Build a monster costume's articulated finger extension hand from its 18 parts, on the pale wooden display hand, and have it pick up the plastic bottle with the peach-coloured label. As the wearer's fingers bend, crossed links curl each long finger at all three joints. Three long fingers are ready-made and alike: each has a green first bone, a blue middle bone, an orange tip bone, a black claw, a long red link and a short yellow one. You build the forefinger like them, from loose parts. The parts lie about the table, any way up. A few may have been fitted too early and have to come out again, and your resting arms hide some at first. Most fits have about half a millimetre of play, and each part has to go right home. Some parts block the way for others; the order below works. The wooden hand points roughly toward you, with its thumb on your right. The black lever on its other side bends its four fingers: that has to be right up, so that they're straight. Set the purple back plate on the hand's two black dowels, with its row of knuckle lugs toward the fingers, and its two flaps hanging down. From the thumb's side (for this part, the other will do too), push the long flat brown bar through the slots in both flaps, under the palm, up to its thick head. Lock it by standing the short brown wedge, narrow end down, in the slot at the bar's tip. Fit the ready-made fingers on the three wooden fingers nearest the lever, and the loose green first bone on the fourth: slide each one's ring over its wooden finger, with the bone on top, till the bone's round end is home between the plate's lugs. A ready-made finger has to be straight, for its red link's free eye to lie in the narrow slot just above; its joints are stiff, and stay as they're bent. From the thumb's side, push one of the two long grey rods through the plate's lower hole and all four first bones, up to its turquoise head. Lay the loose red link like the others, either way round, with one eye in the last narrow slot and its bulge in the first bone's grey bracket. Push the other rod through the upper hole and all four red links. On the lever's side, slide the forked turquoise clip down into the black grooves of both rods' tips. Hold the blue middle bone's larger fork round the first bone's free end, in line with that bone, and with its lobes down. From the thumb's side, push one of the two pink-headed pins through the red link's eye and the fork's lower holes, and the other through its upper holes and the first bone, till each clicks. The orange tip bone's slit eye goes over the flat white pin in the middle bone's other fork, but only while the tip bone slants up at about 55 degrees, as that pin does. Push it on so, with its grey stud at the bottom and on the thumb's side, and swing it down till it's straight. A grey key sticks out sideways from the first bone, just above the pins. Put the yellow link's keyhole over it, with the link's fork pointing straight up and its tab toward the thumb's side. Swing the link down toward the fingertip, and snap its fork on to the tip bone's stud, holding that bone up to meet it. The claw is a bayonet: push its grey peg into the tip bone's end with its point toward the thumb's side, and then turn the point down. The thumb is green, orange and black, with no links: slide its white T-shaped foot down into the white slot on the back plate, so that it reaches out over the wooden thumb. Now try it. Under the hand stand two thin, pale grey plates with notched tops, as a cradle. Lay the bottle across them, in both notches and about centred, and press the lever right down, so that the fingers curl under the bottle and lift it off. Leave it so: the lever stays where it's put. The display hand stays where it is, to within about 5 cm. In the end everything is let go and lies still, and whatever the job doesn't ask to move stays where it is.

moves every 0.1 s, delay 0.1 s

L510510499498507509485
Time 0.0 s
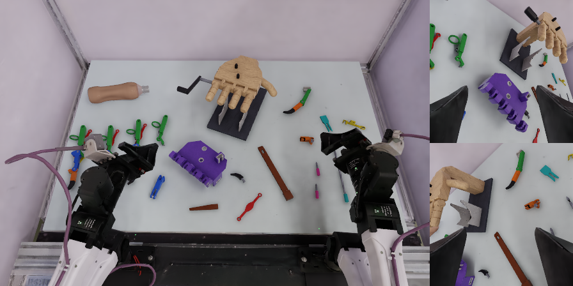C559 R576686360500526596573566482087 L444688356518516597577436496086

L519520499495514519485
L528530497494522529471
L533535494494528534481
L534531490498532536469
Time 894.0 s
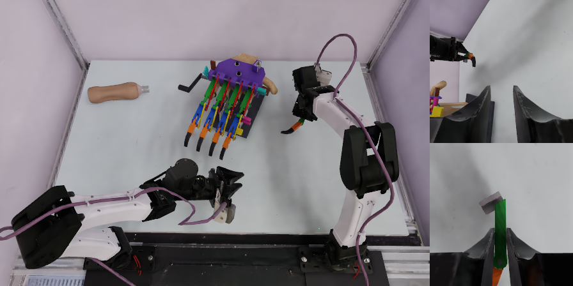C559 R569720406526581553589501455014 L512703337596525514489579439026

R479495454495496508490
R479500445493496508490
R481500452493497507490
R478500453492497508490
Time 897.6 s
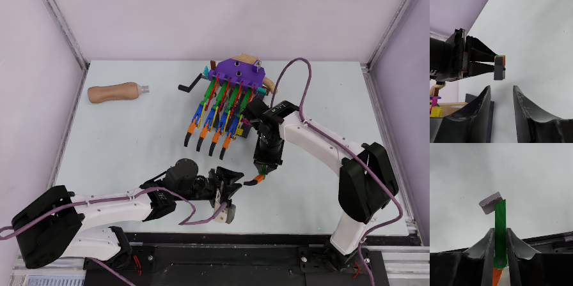C559 R529717353501600507596501471013 L512704337596525514488578439026

hold
hold
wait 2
L509501500
L517502501499500500500
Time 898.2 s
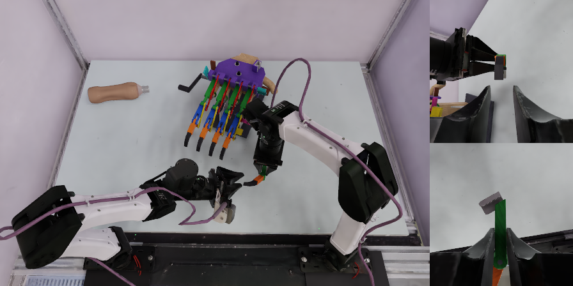C559 R529717353502600507596500471013 L512704337596525514488578439026

L518501502
L521492503500500497500
L520485505501499495500
L521484504502499494500
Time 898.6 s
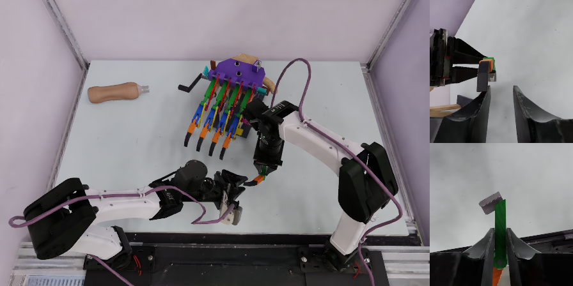C559 R529717353502600507596500471013 L515709337594531513484576437026

L518486504501499494500
L516486503501500494500
L516484502501501494500
L518483501502501493500
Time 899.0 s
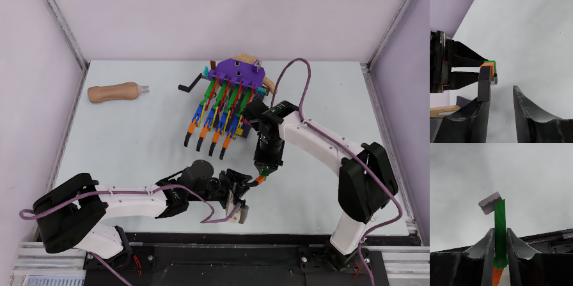C559 R530718352503600506596499471014 L518710338594532515484576437026

R498500501 L519483500502501493500
R497500501 L520482499502502493500
R496500501 L518480498502502492500
R495500502501501503490 L516479497502503492500
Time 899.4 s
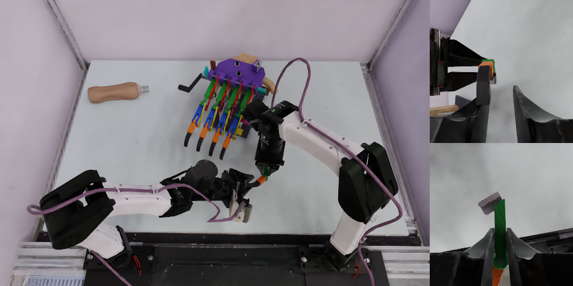C559 R531718352505600507596497472014 L520712339593533516484576436026

R494500502501501504490 L514478496502503492500
R494500502501501504490 L514477496502503492500
R494500502501501504490 L514477496502503492500
R494500502501501503490 L514477496502504492500
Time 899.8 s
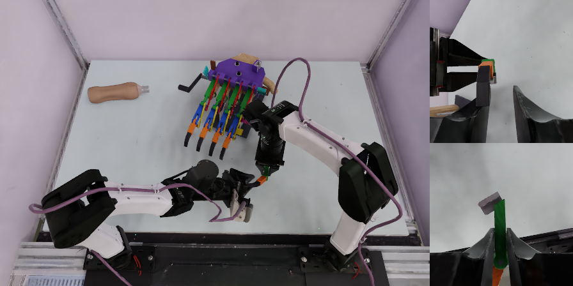C559 R531718352505600507596497472014 L520712340593533517485575436026

R494500501501501503490 L513478496502504492500
R494500501501501503490 L513478496502504492500
R495500501501501503490 L513478496502504492500
R495500501501501503490 L513478496502504492500
R494500502501501503490 L513478496503504492500
R494500501501501503490 L513478496503504492500
R495500501501501503490 L513478496503504492500
R495500501501501503490 L504476495503504492500
R495500501501501503490 L497474494503504492500
R495500501501501503490 L496474494503504493500
R495500502501501503490 L491473493503504493500
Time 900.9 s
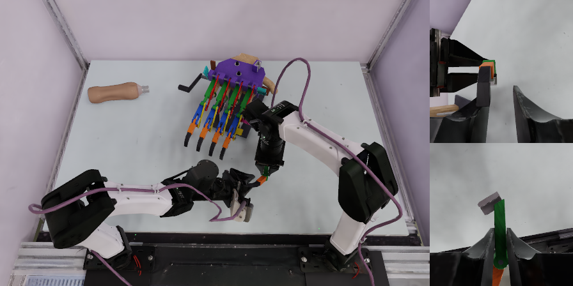C559 R531717352504600506596498472014 L520711339593532517485575436026

R498500503 L488475492502504493500
R502500502 L486481492502504495500
R508500496499499496490 L484493494500503498500
R510500493497498495490 L483501497
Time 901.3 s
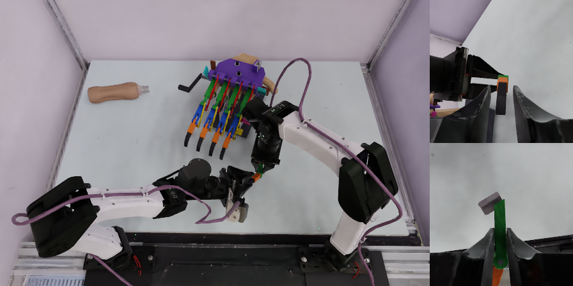C559 R527717355498600509595505469014 L519703337596525514489578439026

R510500492497498495490 L482506498
R509500493498498496490 L482506497
R508500495498498496490 L482505496
R507500496499498497490 L483505497
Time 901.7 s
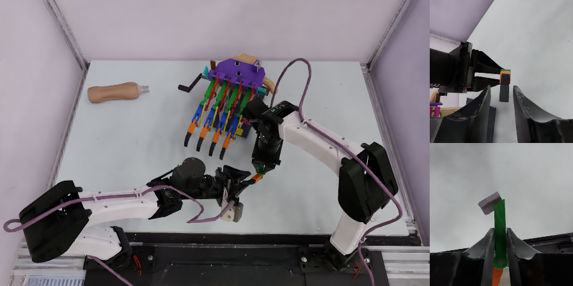C559 R528717354500600508595503469014 L516701337596524514490578438026

R505500498 L486506498
R503500499 L488508498
L490509498499500503500
L491509499
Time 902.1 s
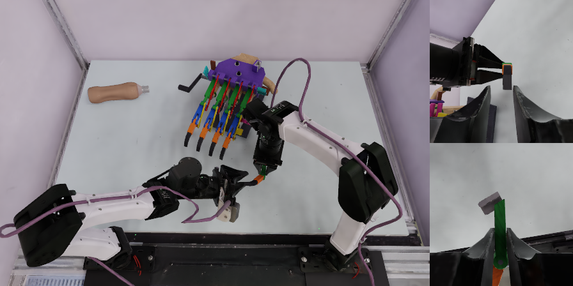C559 R529718353502600507596500471014 L515701337596523513490578438026

L491508499
L491508499
L492507499
L495504500
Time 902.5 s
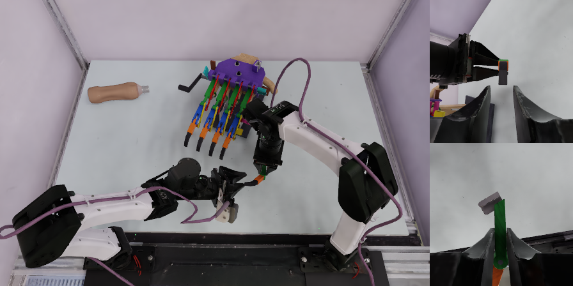C559 R529718353502600507596500471014 L513702337596525514489578438026

L498502500
hold
hold
hold
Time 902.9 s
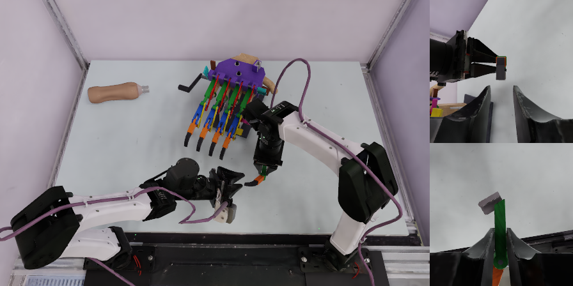C559 R530718353502600507596500471014 L512703336596526513488577438026

L510502502
L518505503501499500500
L519505504
L523500506
L524488508503498496500
L527483509504498494500
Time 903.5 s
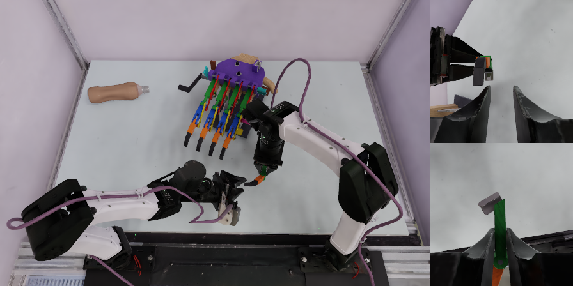C559 R530718353502600507596500471014 L514710336594531512483575436026

L523484508503498495500
L520487507503498495500
L519487506502498495500
L521487505502498495500
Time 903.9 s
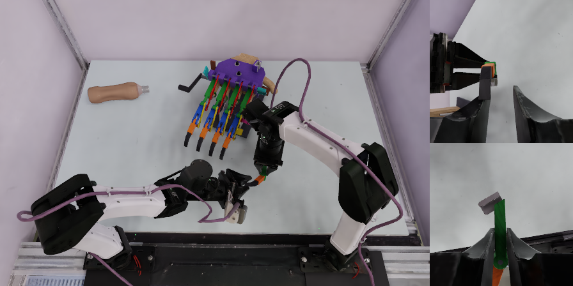C559 R530718353502600507596500472014 L518710338594531513484576437026

L523486504502499495500
R498500501 L523485503502499494500
R497500501 L521484502502500494500
R495499502500502502490 L519482501502500493500
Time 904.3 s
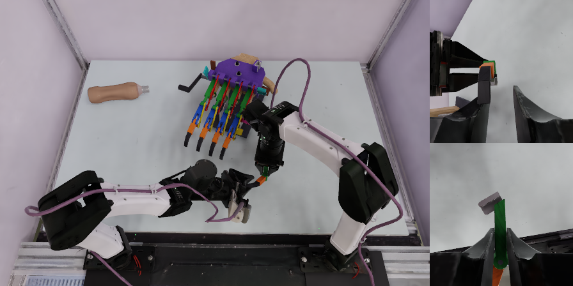C559 R531718352504600506596498473014 L520711339593533515484576437026

R495499502500502503490 L518481500502501493500
R495499502501502503490 L518480500502501493500
R495499503501502502490 L518480500502501493500
R495499503501502502490 L518480500502501493500
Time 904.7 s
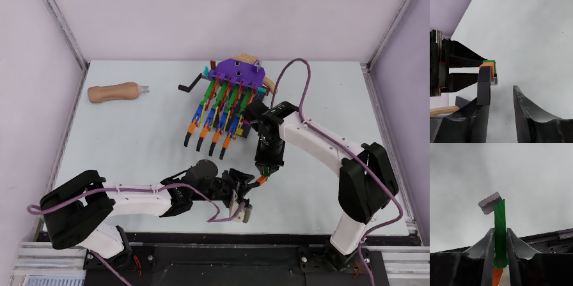C559 R531718352504600506596498473014 L520711339593533515484576437026

R495500503 L516481499502501493500
R494500503501501503490 L513482498502501493500
R492500504502501503490 L511482498502502494500
R492500504502501503490 L511482498503502494500
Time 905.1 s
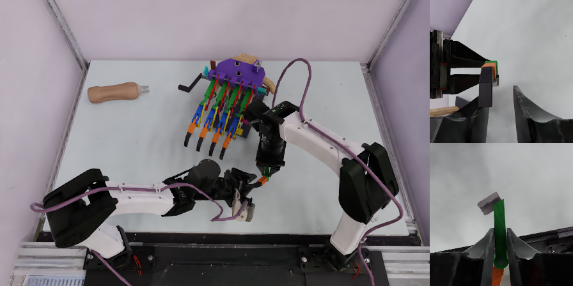C559 R532718352505600506596497472014 L522711339593532516485575436026

R492500504502501503490 L511483498503502494500
R492500504502501503490 L511482498503502494500
R492500504502501503490 L511482498503502494500
R492500504502501503490 L511483498503502494500
R492500504502501503490 L502480497503502494500
R492500504502501503490 L494478496503502494500
R492500504502501503490 L494478495503502494500
R493500505502501503490 L489478494503502494500
R496501504 L484485495501502496500
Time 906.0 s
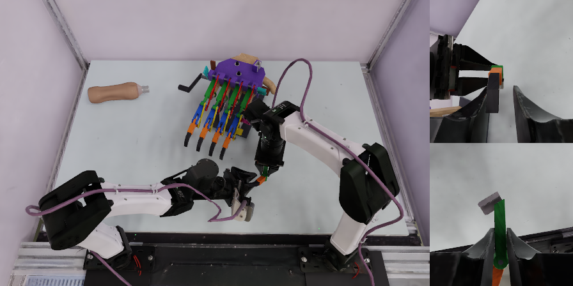C559 R530717352501600507595501470014 L522707339595528516488577438026

R502501499499498498490 L480498495
R505501496498497497490 L480505496
R505501495498497497490 L480508499499500503500
R505501496498497497490 L481510499499499504500
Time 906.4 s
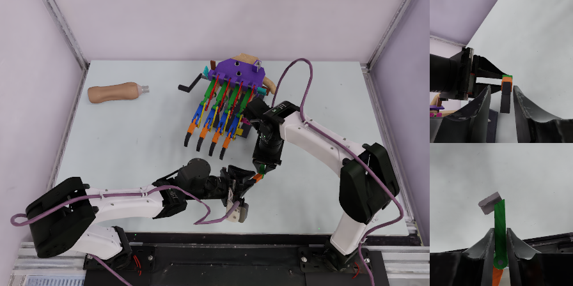C559 R528717354499600509595503468014 L520701337596523514490579439026

R505501497498497497490 L480511499498499505500
R505501497499498497490 L480511499498499505500
R504501498499498498490 L480512500498499505500
R503501499 L482513501499498505500
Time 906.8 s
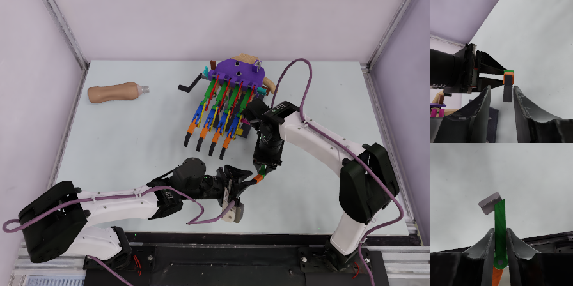C559 R529717353500600508595502470014 L517700337597522514490579439026

R503501500 L485514501499498505500
R502501500 L488514501499499505500
L488514501499499505500
L488514501499498504500
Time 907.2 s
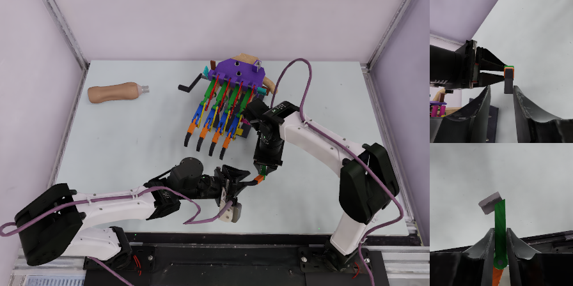C559 R529717353501600507596501471014 L516700337596523514490579439026

L489514501499498504500
L490513501499499504500
L494508501499499503500
L497505501
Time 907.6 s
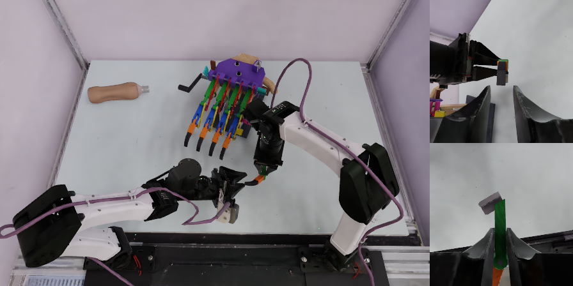C559 R529717353501600507596501471014 L514702337596525514489578438026

L499502499
hold
hold
hold
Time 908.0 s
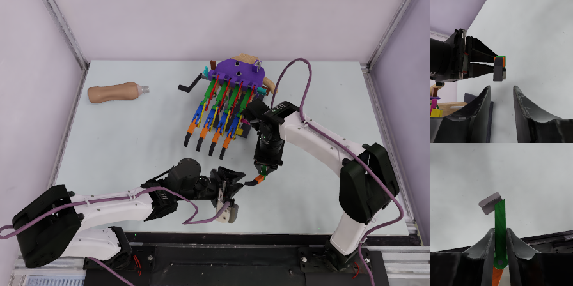C559 R529717353501600507596501471014 L513703337595527515488578438026

hold
L503499500500500500516
L505498500499500501516
L509499501499500501514
L514499501
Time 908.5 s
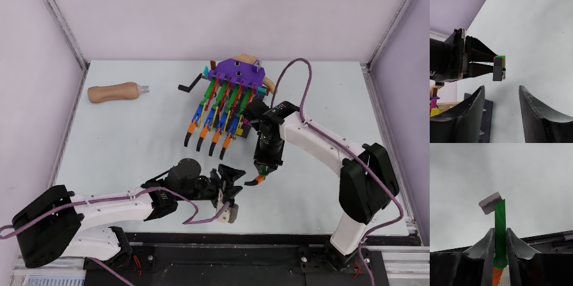C559 R529717353501600507596501471014 L513704337595527515487577438042

L520499504
L524499505
L521496505
L520492506501499497500
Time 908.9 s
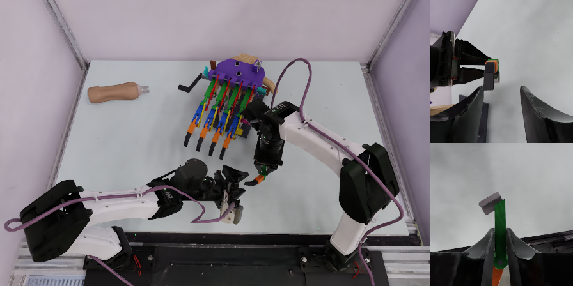C559 R529717353501600507596501471014 L515707337594531513484576436045

L520488506502499495500
L521488507502499495500
L518489506501499495500
L518488505501499495500
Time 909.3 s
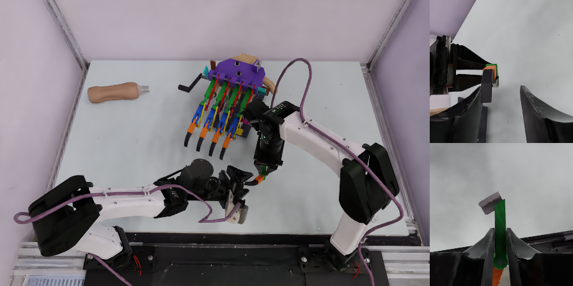C559 R529717353501600507596501471014 L518708337594532513483576437045

L518488505501499495500
L520488505501499495500
L520489505501499495500
L517489505501498495500
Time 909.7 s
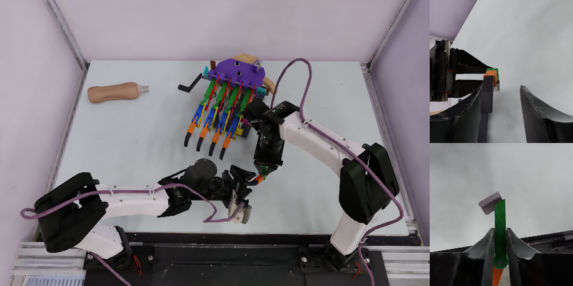C559 R529717353501600507596501471014 L521709338594532513483576437045

L515488504501498495500
L512487504500498495500
L512487504500499496500
L511488504500499496500
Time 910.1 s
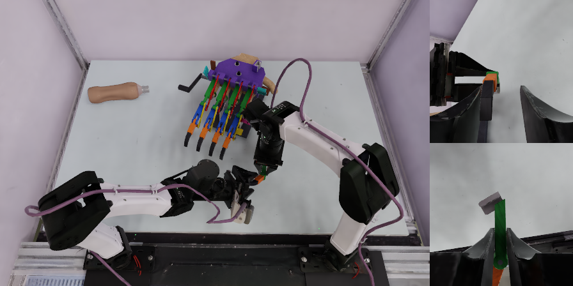C559 R529717353501600507596501471014 L522709338594531514484576437045

L511488504500499496500
L509491503500499497500
L505495501
L503498501
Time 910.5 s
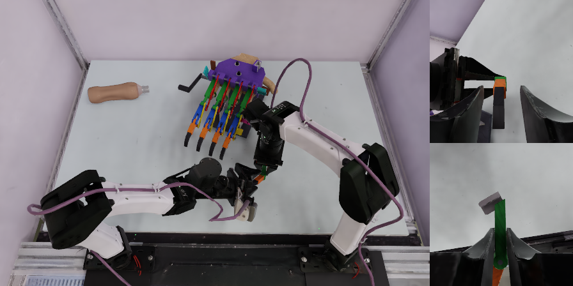C559 R529717353501600507596501471014 L524706339595529514486577437045

L501499500
hold
hold
hold
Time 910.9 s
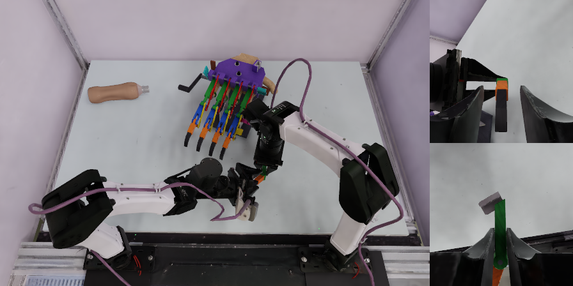C559 R529717353501600507596501471014 L525706339595528515487577437045

L500499500500500500460
L500500500500500500460
L500500500500500500468
L500499501501500500487
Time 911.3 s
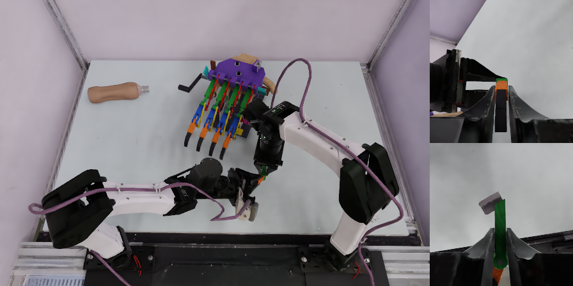C559 R529717353501600507596501471014 L525706338595528515487576437013

L500499501501500500487
L500499501501500500487
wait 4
R500500500500500500521
R500500500500500500521
R500500500500500500520
hold
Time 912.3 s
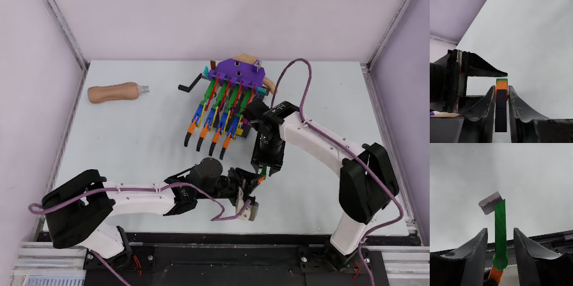C559 R529717353501600507596501471032 L525706339595528515487577437014

hold
hold
R500488499
R499476498
R500464499
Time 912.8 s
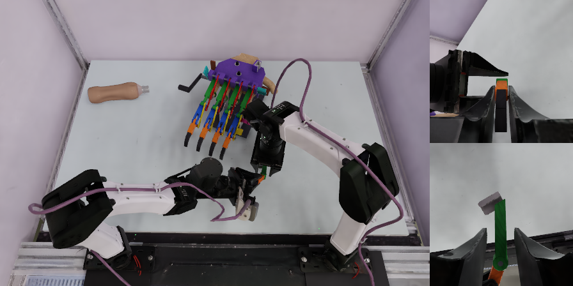C559 R530717352502600507596500471033 L525706339595528515487577438014

R500454501
R505463509497504506500
R512474515493508510500
R517492524487514519507
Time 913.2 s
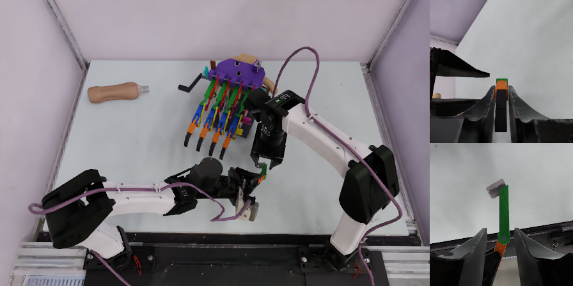C559 R529707355499600507595503469033 L525706339595528515487577438014

R518504531484517527507
R515507534485518534509 L506498510496493498490
R512505538489518540500 L512495521492485497490
R510500536495516540500 L521491536487474494490
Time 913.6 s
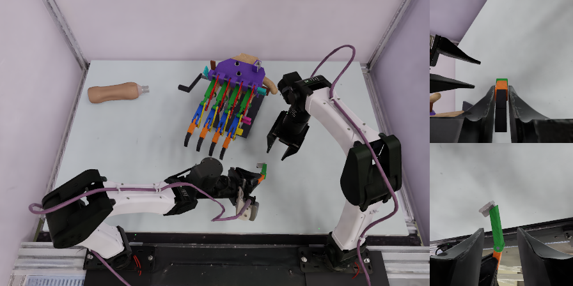C559 R540710364479598495582515445042 L525706340594528517488577437014

R510497533498514538500 L526486545484467490490
R507492528502510532500 L525485548481462486490
R506490524504508528500 L522487548480459483490
R499490515505503520500 L516488543481461482490
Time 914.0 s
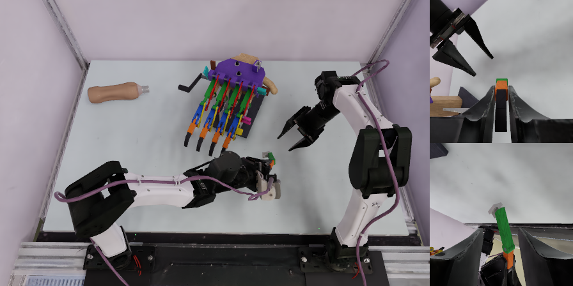C559 R548712374450586498560534428043 L534703351589526538511568428014

R495491508504499514500 L513488538483463481490
R491492503504497510500 L508489530486468481490
R492493502503497508500 L506490525488472482490
R493493501503497506500 L502494516491481487490
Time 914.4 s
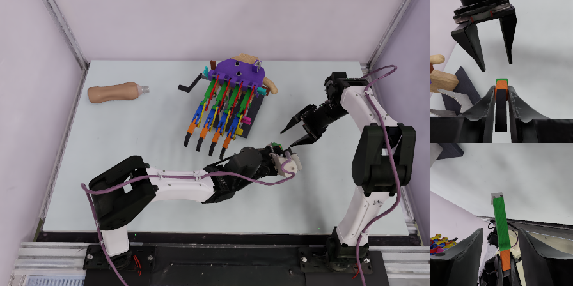C559 R549711377441581502554541426043 L540701361576521562544554428014

R494494501503497505500 L500496510494487491490
R495495501503497504500 L498496506497493494490
R497497501502498503500 L499497503498495495490
R498498501 L500497502498497496490
